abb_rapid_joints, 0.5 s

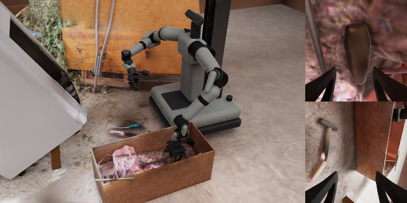R joints -10 66 -20 -125 -43 -59 -29, 333 -84 307, 1 77 -64, 2 64 77, 54. L joints -36 80 -68 -94 -89 -35 -14, 290 420 133, 10 7 -99, -8 99 6, 50. Camera 832 1478 1323, -30 -77 -56, -93 36 0
T_ROB_R: MoveAbsJ [-10.1,66.2,-20.1,-124.9,-43.5,-58.8,-28.6], vmax, fine, tool0;
T_ROB_R: g_MoveTo 54.1;
T_ROB_L: MoveAbsJ [-35.8,80.1,-67.8,-94.0,-89.2,-35.2,-13.7], vmax, fine, tool0;
T_ROB_L: g_MoveTo 49.8;

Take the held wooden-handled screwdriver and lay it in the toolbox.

T_ROB_R: g_MoveTo 54.5;
T_ROB_L: MoveAbsJ [-52.3,97.5,-72.0,-113.8,-78.5,-46.6,-20.3], vmax, fine, tool0;
T_ROB_L: g_MoveTo 50.7;
